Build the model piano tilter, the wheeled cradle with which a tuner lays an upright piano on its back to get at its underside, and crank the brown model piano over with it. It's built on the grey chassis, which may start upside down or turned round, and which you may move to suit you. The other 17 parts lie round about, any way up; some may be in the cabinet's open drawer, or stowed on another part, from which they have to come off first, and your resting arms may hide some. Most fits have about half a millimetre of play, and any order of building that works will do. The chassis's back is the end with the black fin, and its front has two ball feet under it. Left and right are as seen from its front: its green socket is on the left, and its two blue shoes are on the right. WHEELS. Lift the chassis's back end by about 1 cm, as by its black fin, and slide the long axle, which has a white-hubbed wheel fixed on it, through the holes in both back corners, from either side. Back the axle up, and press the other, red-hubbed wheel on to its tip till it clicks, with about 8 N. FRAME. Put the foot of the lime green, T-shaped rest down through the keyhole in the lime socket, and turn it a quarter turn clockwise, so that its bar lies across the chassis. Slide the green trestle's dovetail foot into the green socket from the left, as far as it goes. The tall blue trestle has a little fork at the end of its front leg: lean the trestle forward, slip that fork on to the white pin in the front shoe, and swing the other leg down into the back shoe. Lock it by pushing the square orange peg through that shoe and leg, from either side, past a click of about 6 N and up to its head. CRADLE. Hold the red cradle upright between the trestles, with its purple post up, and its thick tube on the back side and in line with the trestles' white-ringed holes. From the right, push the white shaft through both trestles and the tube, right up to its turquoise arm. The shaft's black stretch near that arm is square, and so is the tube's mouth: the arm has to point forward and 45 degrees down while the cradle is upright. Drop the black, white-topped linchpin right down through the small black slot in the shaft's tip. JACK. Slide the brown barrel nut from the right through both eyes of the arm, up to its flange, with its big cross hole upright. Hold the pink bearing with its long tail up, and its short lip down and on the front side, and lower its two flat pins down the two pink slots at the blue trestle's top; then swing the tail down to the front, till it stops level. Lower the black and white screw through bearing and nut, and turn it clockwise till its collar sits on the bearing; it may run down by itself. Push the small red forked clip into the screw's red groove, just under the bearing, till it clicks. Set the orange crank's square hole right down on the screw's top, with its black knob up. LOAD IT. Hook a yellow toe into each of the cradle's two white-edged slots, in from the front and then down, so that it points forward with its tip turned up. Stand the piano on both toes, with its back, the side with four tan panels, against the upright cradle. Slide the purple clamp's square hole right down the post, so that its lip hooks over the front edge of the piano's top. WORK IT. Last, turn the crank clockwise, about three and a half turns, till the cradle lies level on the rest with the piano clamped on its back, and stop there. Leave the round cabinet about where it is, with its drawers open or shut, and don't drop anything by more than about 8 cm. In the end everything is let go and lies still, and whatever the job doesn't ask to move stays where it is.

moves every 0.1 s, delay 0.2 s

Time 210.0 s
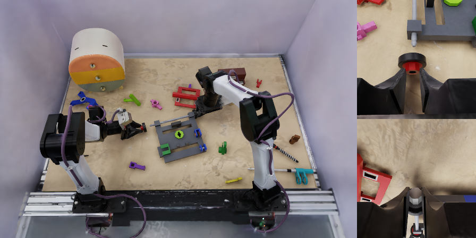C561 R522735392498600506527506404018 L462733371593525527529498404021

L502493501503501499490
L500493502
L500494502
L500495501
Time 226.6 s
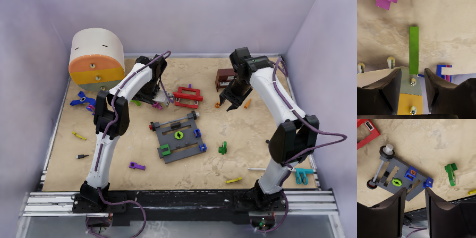C561 R543698378492598517575518437030 L451726405472596508477501403036

hold
hold
hold
hold
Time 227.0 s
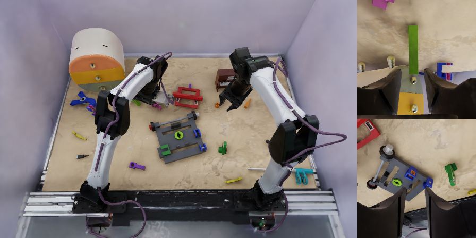C561 R543698378492598517575518437030 L451726405469595508476500403036

hold
L497507501
L494515501
L494515501
L494518501
L495516503
L495516503
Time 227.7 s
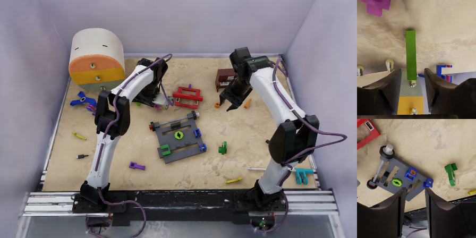C561 R543698378492598517575518437030 L451728405469595507475499403036

L494516502500500499500
L493514503
L493513503
L492515502
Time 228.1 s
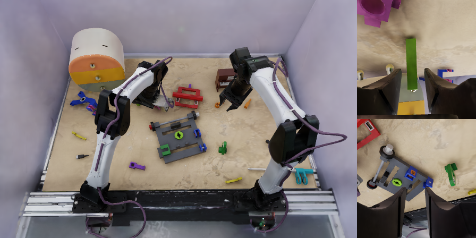C561 R543698378492598517575518437030 L451732405469595508474499403036

L491516501
L492515501
L492512501
L493509501
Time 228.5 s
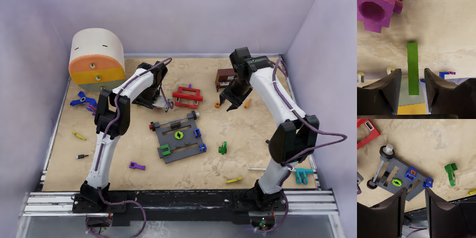C561 R543698378492598517575518437030 L451734405469595508473500404036

L493509500
L493509499
L493509499
L494507499
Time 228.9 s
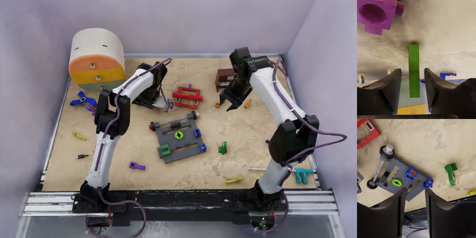C561 R543698378492598517575518437030 L450735406470595509473500404036

L497504500
L500502500
L502501499
L502501499
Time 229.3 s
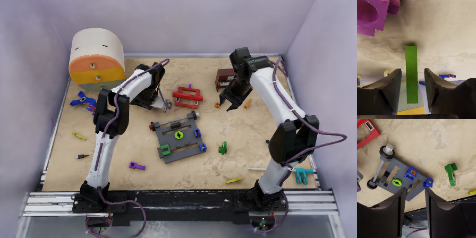C561 R543698378492598517575518437030 L448736406469595508475500403036

L502501498
hold
hold
L501499499500501499464
